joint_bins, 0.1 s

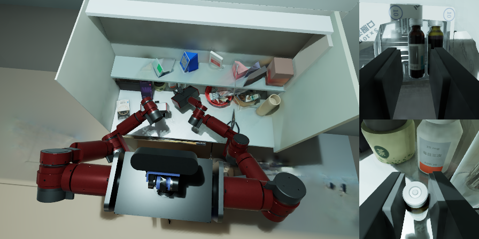R joints 150 -108 2 31 38 -18 -147, 592 21 66, 61 56 -56, 67 -74 -1, 17. L joints -112 -113 141 -81 3 99 -59, 445 114 50, 22 -12 -97, 8 -99 14, 22. Camera -30 -34 1184, 36 2 -93, 9 -100 2

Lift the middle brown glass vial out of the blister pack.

127 127 126 124 131 131 126 39 128 128 127 131 127 125 127 72
